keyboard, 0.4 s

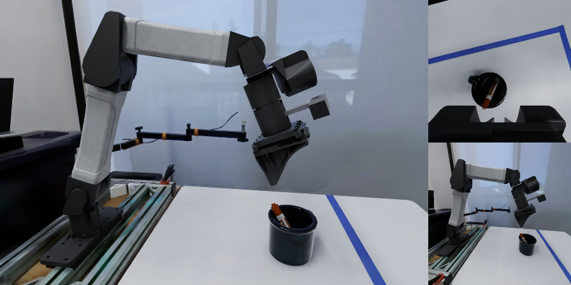R 116 210 458, 38 92 -13, -40 3 -91, 17. Camera 403, 0 28 96, 100 2 0

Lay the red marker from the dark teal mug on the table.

> d25 f26 w15 i3 e10 j7 z13
